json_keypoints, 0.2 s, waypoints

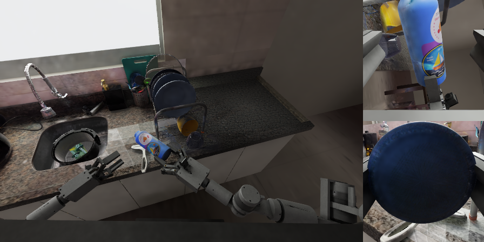R 444 78 173, 59 80 -1, 80 -59 -4, 60. L 412 244 184, 72 -69 0, -12 -12 98, 71. Base. Camera 106 -1 758, 66 0 -75, 1 -100 1
{"right": {"points": [372.9, -18.8, 174.2, 412.3, 101.3, 174.7, 476.2, 54.0, 171.3]}, "left": {"points": [324.8, 327.0, 184.1, 406.1, 238.6, 229.3, 417.2, 249.9, 139.6]}, "base": [0.0, 0.0, 0.000]}

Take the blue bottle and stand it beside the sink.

{"right": {"points": [375.5, -2.5, 156.8, 409.8, 117.2, 166.5, 468.3, 80.8, 162.5]}, "left": {"points": [324.7, 326.7, 184.5, 405.7, 238.2, 230.9, 417.2, 249.6, 139.0]}, "base": [-0.1, 0.0, 0.000]}
